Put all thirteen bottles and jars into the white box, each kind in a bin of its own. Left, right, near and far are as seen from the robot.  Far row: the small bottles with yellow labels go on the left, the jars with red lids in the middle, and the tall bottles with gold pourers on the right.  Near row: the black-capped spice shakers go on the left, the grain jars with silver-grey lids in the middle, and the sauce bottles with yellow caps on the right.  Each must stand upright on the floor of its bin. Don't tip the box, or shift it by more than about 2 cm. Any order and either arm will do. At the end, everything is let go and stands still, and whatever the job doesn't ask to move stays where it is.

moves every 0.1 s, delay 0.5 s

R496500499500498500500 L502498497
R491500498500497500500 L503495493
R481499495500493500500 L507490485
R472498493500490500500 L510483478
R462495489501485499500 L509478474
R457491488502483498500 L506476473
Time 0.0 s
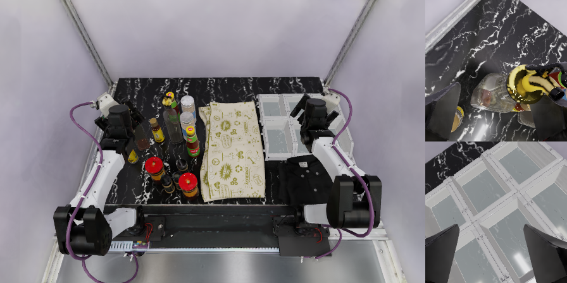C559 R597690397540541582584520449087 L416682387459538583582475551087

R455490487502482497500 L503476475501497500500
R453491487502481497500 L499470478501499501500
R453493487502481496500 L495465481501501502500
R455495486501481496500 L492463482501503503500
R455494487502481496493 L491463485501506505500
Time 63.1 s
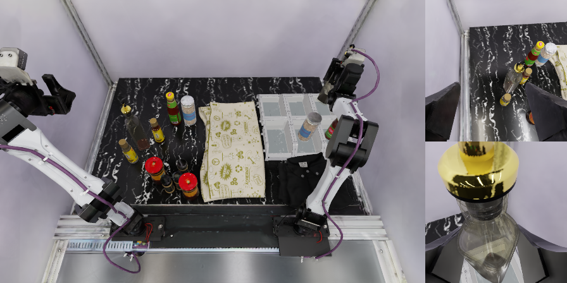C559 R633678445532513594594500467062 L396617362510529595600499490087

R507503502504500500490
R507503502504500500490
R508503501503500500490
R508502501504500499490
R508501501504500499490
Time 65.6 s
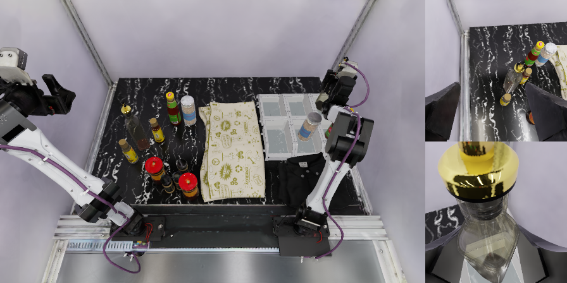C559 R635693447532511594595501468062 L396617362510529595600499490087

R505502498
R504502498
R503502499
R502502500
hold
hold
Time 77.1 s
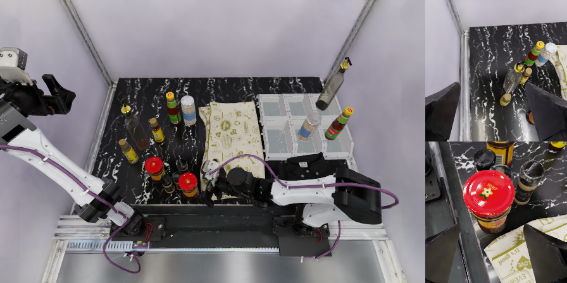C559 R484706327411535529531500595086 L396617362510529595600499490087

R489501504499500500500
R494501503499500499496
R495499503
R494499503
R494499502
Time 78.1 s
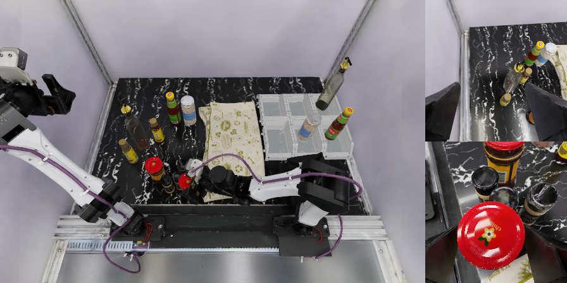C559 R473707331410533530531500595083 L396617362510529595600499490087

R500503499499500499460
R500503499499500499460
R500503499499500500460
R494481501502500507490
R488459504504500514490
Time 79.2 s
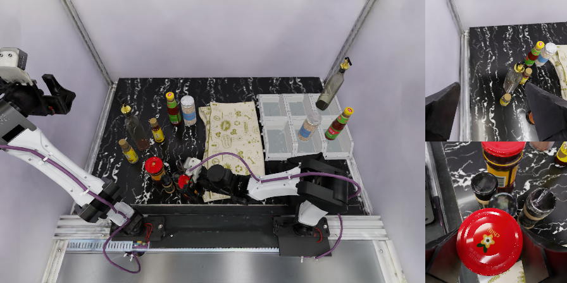C559 R472706331411533530532500595066 L396617362510529595600499490087

R523443492504500513490
R512459495503500511490
R502470499503500510490
R498474501503500510490
R496470501504500512490
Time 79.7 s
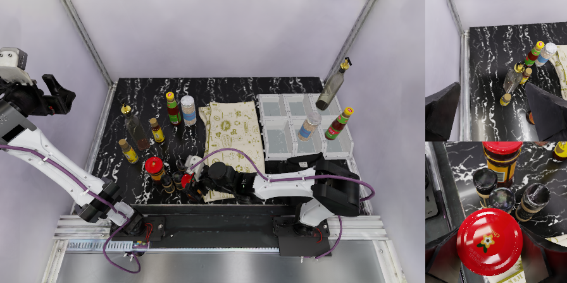C559 R478699329412536530532500595066 L396617362510529595600499490087

R494467501504500514490
R493466501504500514490
R493465502504500514490
R500464511504502513490
R509467519504505511490
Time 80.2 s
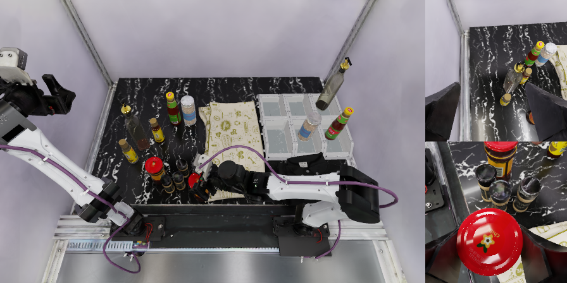C559 R483697328413539530532500595066 L396617362510529595600499490087

R520474527502508506490
R528482535500510501490
R533489537499511497490
R526496528498508495490
R525497525498507495490
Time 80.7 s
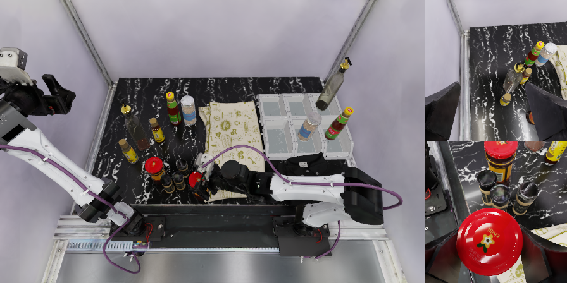C559 R483691328410532530532501595066 L396617362510529595600499490087

R525494525499506497490
R528489530500508499490
R523485527502507500490
R523484528503507500490
R524486527502506500490
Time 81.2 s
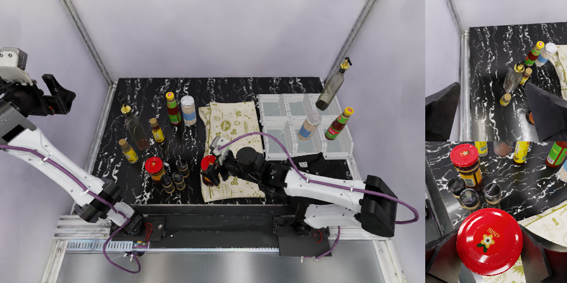C559 R495687341416533543546501589066 L396617362510529595600499490087

R528486532502507500490
R523485528503506500490
R522483528503505500490
R522482528503505501490
R526480532503506501490
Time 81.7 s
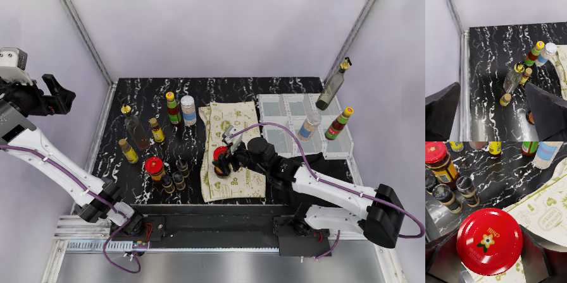C559 R506686350422536552556502583066 L396617362510529595600499490087

R522478529504505501490
R521475529505505501490
R520474530505504502490
R524474534505505502490
R521477531505505501490
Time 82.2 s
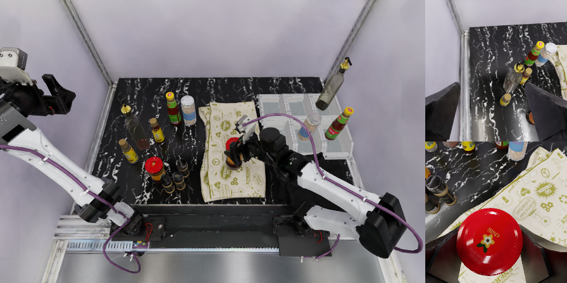C559 R519686361430538561566503575066 L396617362510529595600499490087

R520480531504505500490
R520483532503504499490
R525485536502505499490
R522486533502505499490
R522486534503505499490
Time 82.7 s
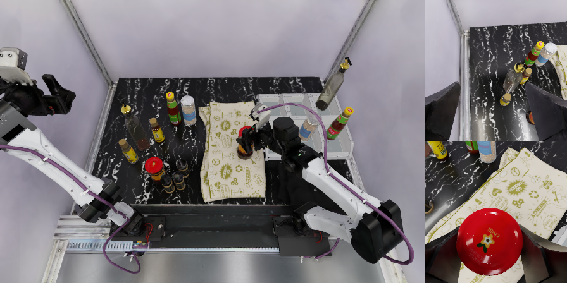C559 R531681372438535570575503566066 L396617362510529595600499490087

R522485534503505500490
R526485538503506500490
R523485534503505499490
R523484536504505499490
R523484537504505499490
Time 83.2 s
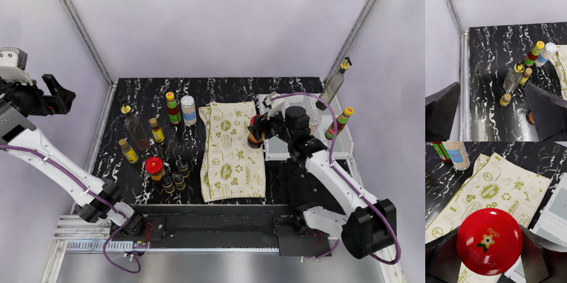C559 R541679381446536576582502557066 L396617362510529595600499490087

R527484541504506500490
R524486537504506499490
R525485537505506499490
R526484539506506499490
R531482544506508499490
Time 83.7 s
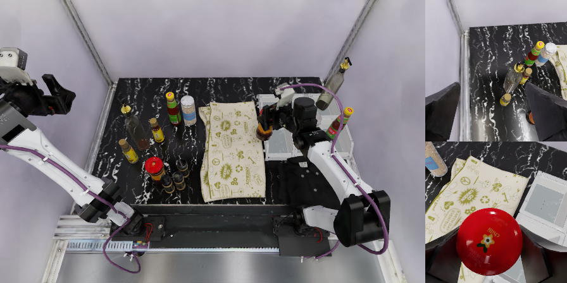C559 R551679391454537581588503548066 L396617362510529595600499490087

R528481541507507499490
R528482541507507499490
R529482541507508499490
R534482546507509499490
R531483541507508498490
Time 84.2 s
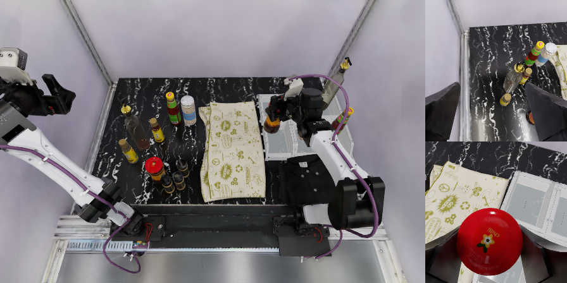C559 R562680402464539585592504538066 L396617362510529595600499490087

R533484541507509498490
R534485541506510498490
R537484545506511498490
R533485541506510499490
R535489540506511499490
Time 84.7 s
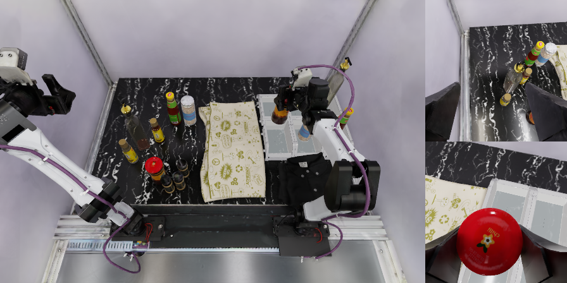C559 R570679412471539587595504530066 L396617362510529595600499490087

R536491540506511499490
R538492543506511499490
R534491540506510499490
R533491536507510499490
R529491531507509499490
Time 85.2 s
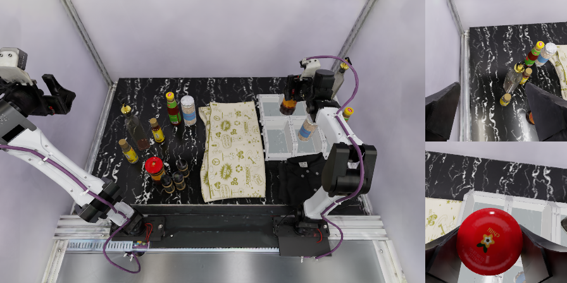C559 R582680423482539591598502518066 L396617362510529595600499490087

R525490530507508499490
R523489529507507499490
R521488526507506499490
R520487523507505499490
R519486521507505499490
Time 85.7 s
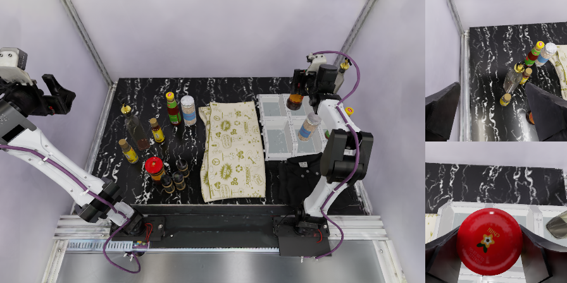C559 R591683432491540591600502509066 L396617362510529595600499490087

R518486520507505498490
R518486520507505498490
R517487520507505498490
R517487520507504499490
R516486518507504499490
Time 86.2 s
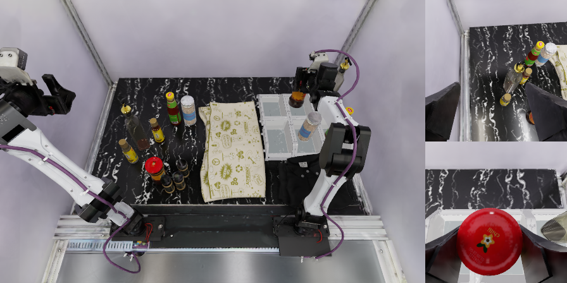C559 R595686438496540592600502504066 L396617362510529595600499490087

R514485516507503499490
R512484514507503499490
R511483514507502499490
R510483514507502499490
R510483514507502498490
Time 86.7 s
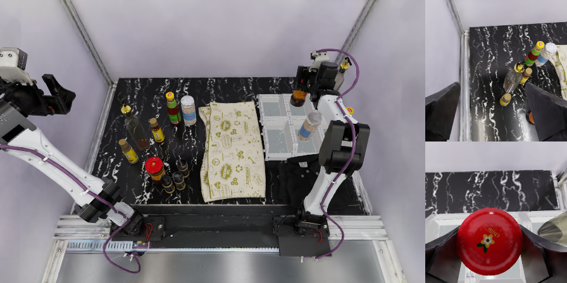C559 R598687440498540592600502501066 L396617362510529595600499490087

R509485512506502498490
R507488508505502499490
R504494504
hold
R500503500
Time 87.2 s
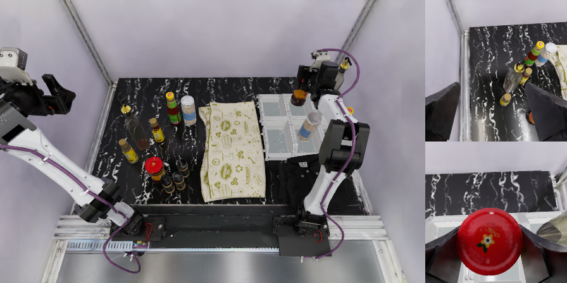C559 R599686442499538593600502500066 L396617362510529595600499490087

R499503499
R499502499
R499501499
hold
R501501500
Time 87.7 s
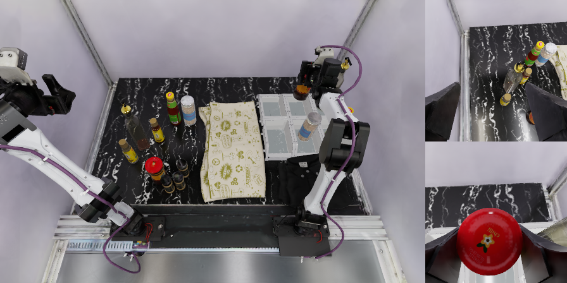C559 R601682444501533594600501499066 L396617362510529595600499490087

R502502502500500500490
R502505502
R502508501
R502509501
R502510500
R501512500
R501514499
R501519498
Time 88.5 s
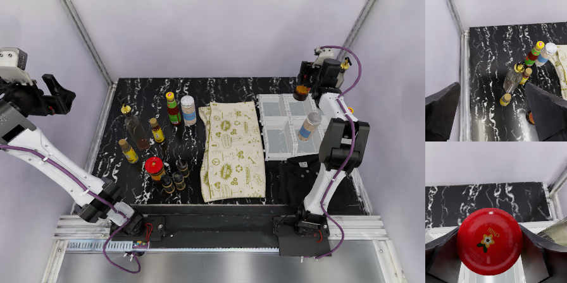C559 R601684444501534594600501498066 L396617362510529595600499490087

R501523497
R501526496
R501528495497499500490
R501529495497499500490
R500526495497499500490
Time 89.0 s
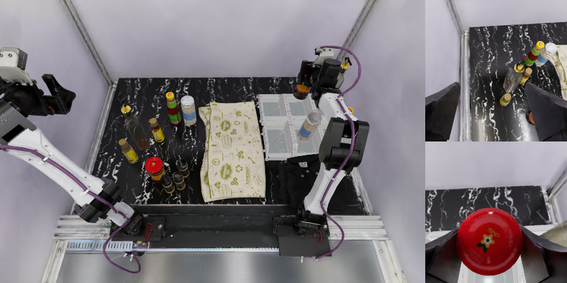C559 R602682446502531595600500498066 L396617362510529595600499490087

R501525496497499500490
R501524497
R502524497
R502526497
R502527496497499500490
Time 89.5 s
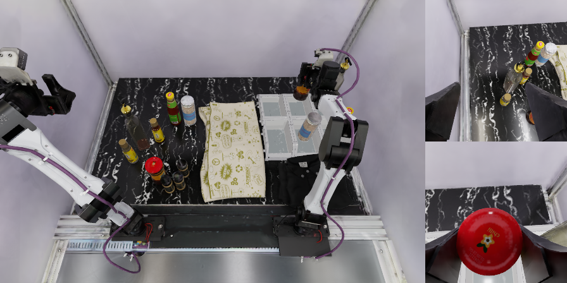C559 R602686446502531595600500498066 L396617362510529595600499490087

R501526495497499500490
R500526495497498500490
R501525495497498500490
R501525496497498500490
R501526496497498500490
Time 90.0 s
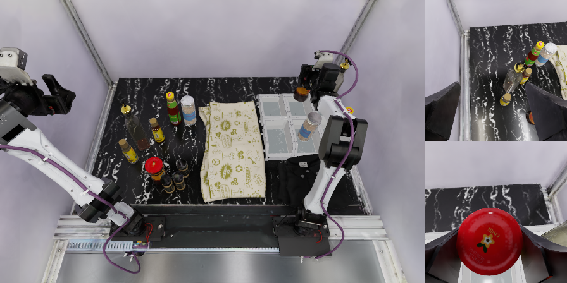C559 R604689447503530595600500497066 L396617362510529595600499490087

R500527496497498500490
R500526495497498500490
R500527494497498500490
R500526493497498500490
R500527493497498500490
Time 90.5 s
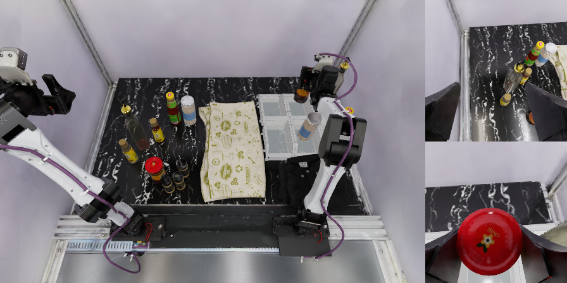C559 R605691448503530595600501497066 L396617362510529595600499490087

R500527493497498500490
R499528493496498500490
R499526493496499499490
R499525492496499499490
R499525492497499499490
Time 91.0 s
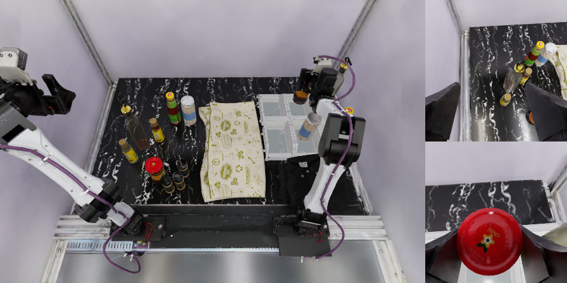C559 R605695448503530595600501497066 L396617362510529595600499490087

R499526492497498499490
R499527493497498499490
R499528493497498499490
R499526493497499499490
R500500500500500500490
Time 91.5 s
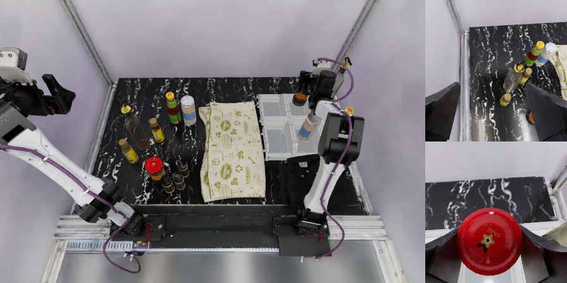C559 R605698448502530595600501497066 L396617362510529595600499490087

R500500500
hold
hold
R499501498
R499504497499499499490
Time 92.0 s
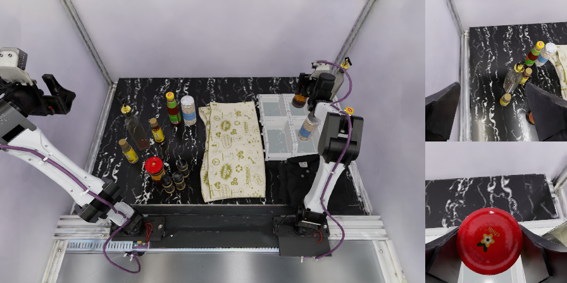C559 R605701448502531595600502497066 L396617362510529595600499490087

R498506495498498499490
R498509494498498499490
R498510493497498499490
R498513493497498499490
R498516493497498499490
R498519493497498499490
R498521493497498499490
R498521493497498499490
R498520493497498499490
R498520493497498499490
R498520493497498499490
R498519494497498499490
R499514495497499499490
R499505498
R500500500500500500490
hold
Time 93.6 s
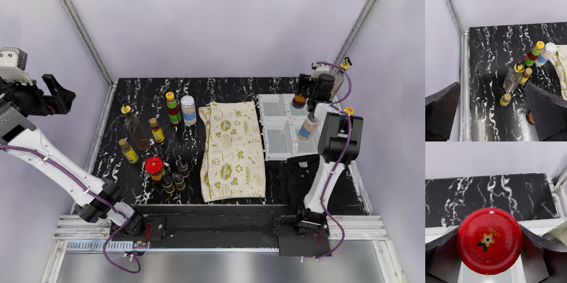C559 R605703447502530595600501497066 L396617362510529595600499490087

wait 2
R500507498498500500490
R500514497497500501490
R499528492492500502490
R498542487486500503490
R498547485484501503490
R498546485484501503521
R498545485484501503521
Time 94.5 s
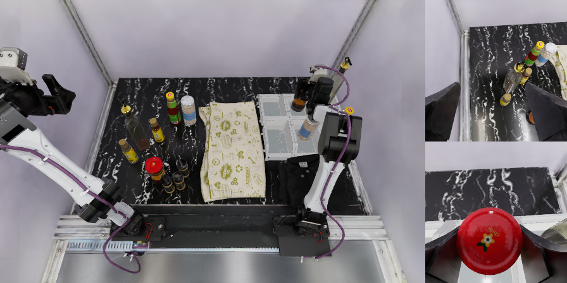C559 R605705447502531595600500498066 L396617362510529595600499490087

R498545485484501503520
R498546484484501503500
R498545484484501503500
R498546484483501504500
R497545484484501504500
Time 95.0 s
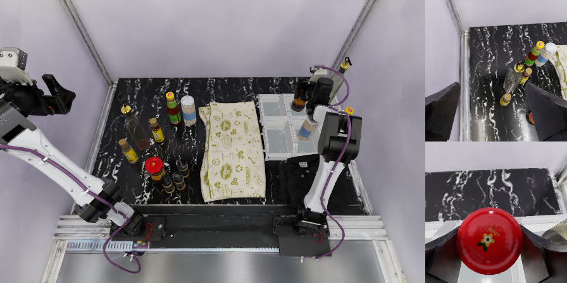C559 R605705447501531595600500498084 L396617362510529595600499490087

R498528484487501503500
R498507485492500502500
R498486487496500501500
R498472487499500501500
R498458486501499500500
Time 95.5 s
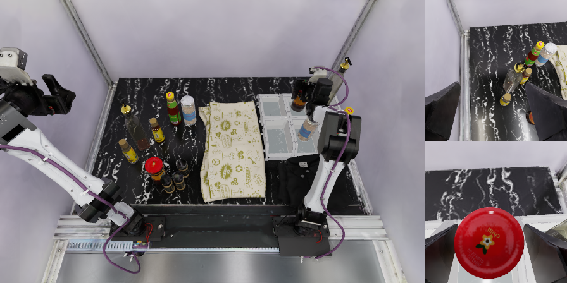C559 R605709447501533594600501498086 L396617362510529595600499490087

R498444488504499500500
R494437486504497500500
R489437484503496500500
R479445480501493500500
R470450478499491500500
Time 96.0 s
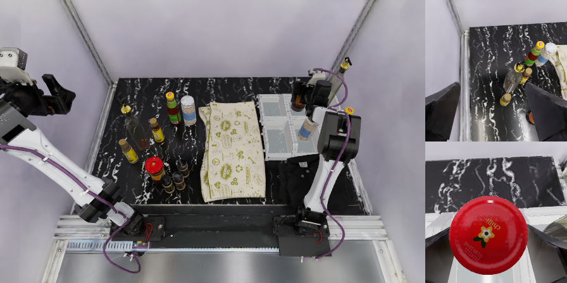C559 R605709445501535594600501498086 L396617362510529595600499490087

R459460477498489501500
R451469475497488501500
R443480474497486501500
R439490472496485501500
R441495472495486501500
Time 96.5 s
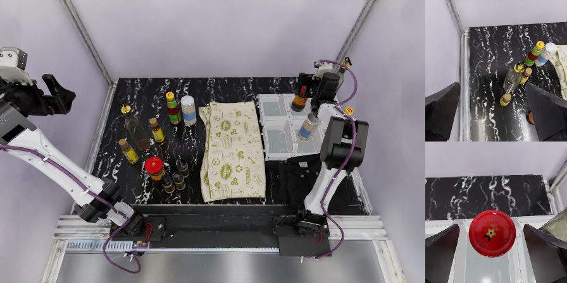C559 R604691441500529596600500500086 L396617362510529595600499490087

R444495472496487501500
R445493472497487500500
R445492472497487500500
R445491472498487500493
R446493472498487500493
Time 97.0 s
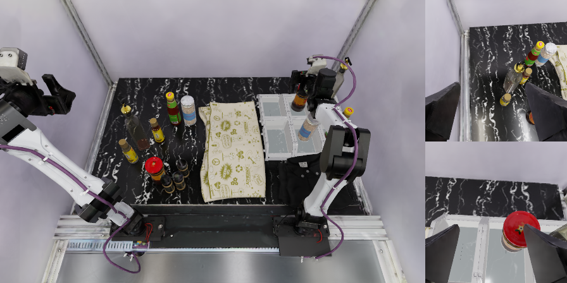C559 R588684435488529595599500513086 L396617362510529595600499490087

R447495471497487500494
R448495471498487500493
R448494472498487500493
R448495470498487500495
R448494471498488500493
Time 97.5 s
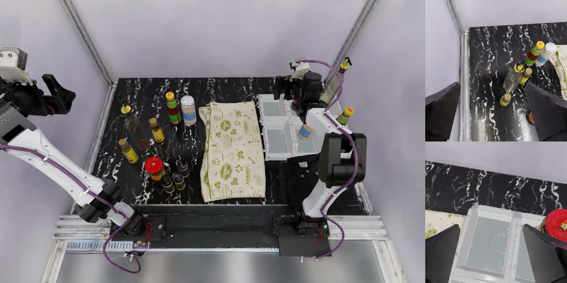C559 R570684429475530592596500526080 L396617362510529595600499490087

R449495471498488500493
R451495471498488500495
R452495472498489500493
R453496472498490500494
R453495472498490500495
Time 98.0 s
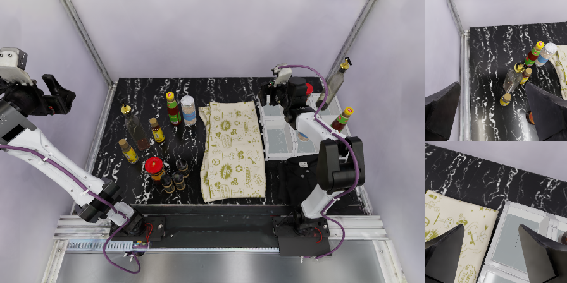C559 R552685422462531587592500540072 L396617362510529595600499490087

R454496471498490500495
R455496473499491500495
R457496474499491500500
R456497475498491500500
R455499476498491500500
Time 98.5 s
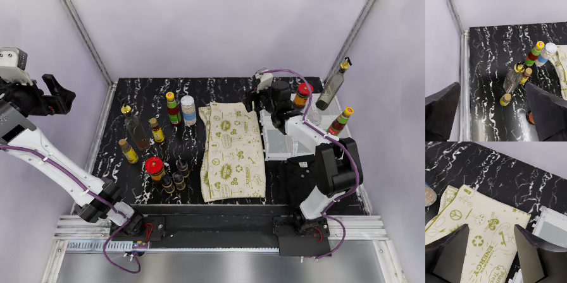C559 R533685415449532580584500554061 L396617362510529595600499490087

R455499478498492500500
R453500481498492500500
R452499483498492501500
R452495485499492502500
R452492486500492502500
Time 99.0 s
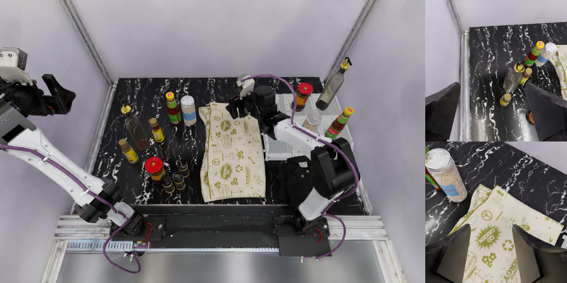C559 R516685406439532572576499565057 L396617362510529595600499490087

R451491486500492502500
R450491486500492502500
R449492486500492502500
R450494486500492502500
R450494486499493502500
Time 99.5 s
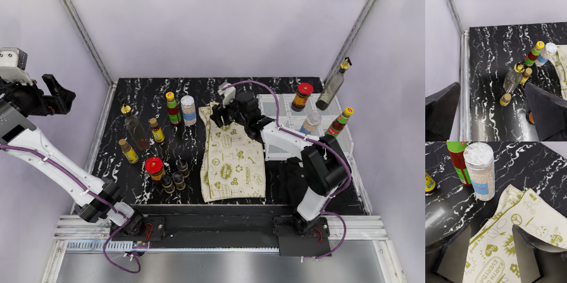C559 R499690399431534563567500574057 L396617362510529595600499490087

R450495487499493502500
R450495487499493501500
R450495487499492501500
R454497487499493501500
R460498488498494500500
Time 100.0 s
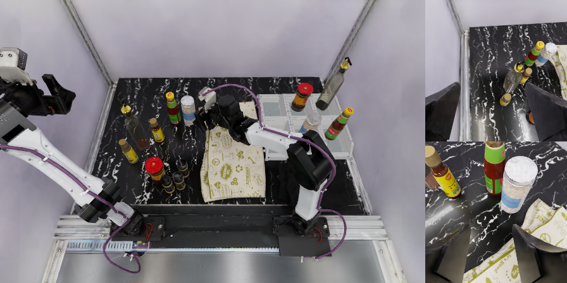C559 R481692394424534555558499581057 L396617362510529595600499490087

R467499488498494500500
R477496490498496500500
R481496490498497499500
R482495490498497499500
R480495490498497499500
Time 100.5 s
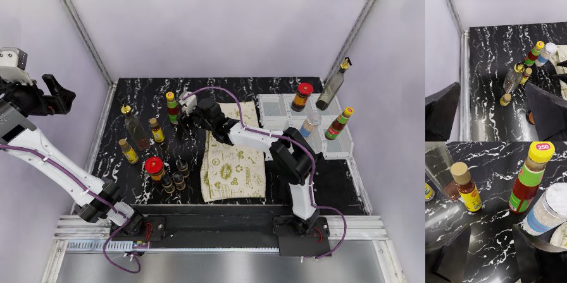C559 R464694392418532548550499587057 L396617362510529595600499490087

R482497489497496499500
R485499489497497498500
R486499490497497498500
R486498490497497498500
R486498490497497498500
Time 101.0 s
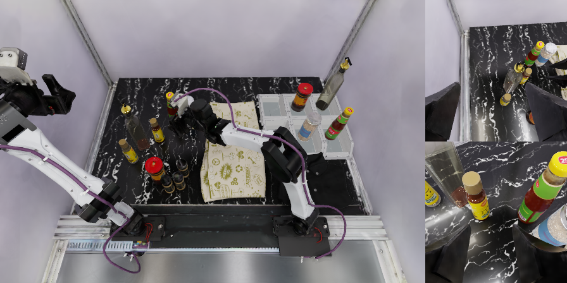C559 R457694391416531545547499588057 L396617362510529595600499490087

R487498489497497498500
R490498489497497498500
R492497489497498498500
R493496490497498499500
R493495490498498499500
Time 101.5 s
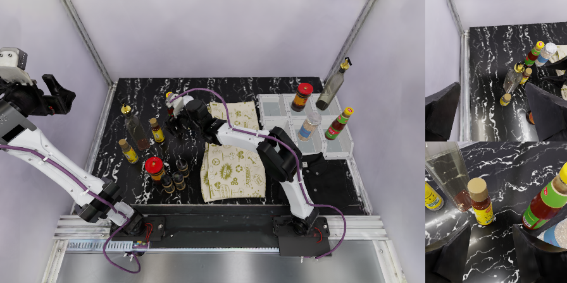C559 R454695391416531544546499589057 L396617362510529595600499490087

R493495490498498499500
R493495490498498499500
R494495491498498499500
R497498493
R500501497
R502502499
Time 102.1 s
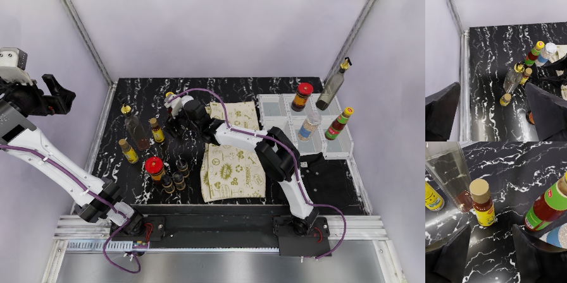C559 R453696391416532544546499589057 L396617362510529595600499490087

hold
hold
R500497501
R500497501
R500498501
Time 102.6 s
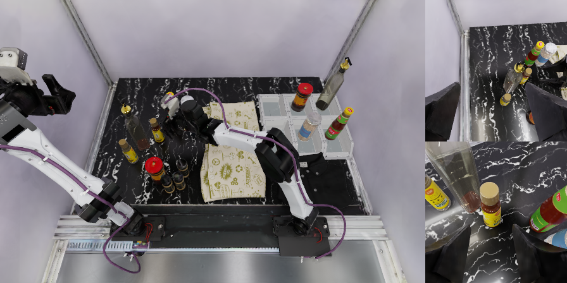C559 R451695388415534542544500590057 L396617362510529595600499490087

R500498501
R499498500
R499498500
R499498500
R500498501
R500498500
R500498500
R499498500
hold
R500498501
R495504503499500499500
R490510504498500498500
R478515509498500497500
R471526513497500496500
R469534512496500494500
R472536509495500493500
R481532505495501493500
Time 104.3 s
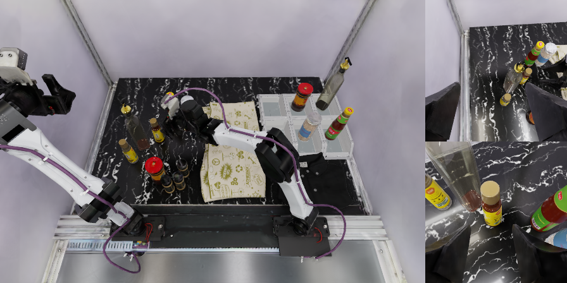C559 R450693389415532542544500590057 L396617362510529595600499490087

R488524504496501494500
R494512502498502497500
R496503503500502500500
R498504501500502500491
R499504501500502499491
